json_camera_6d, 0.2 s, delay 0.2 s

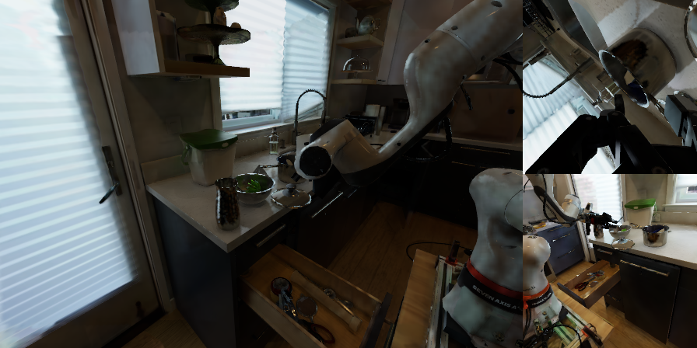R 168 -33 809, 14 -2 99, -64 76 10, 45. Camera 443, 1 -93 -38
{"arm": {"position": [0.168, -0.033, 0.809], "rotation": [0.760, 0.644, -0.091, -0.636, 0.765, 0.102], "gripper": 0.045}}

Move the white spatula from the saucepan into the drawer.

{"arm": {"position": [0.173, -0.059, 0.878], "rotation": [0.638, 0.706, -0.308, -0.764, 0.630, -0.138], "gripper": 0.046}}
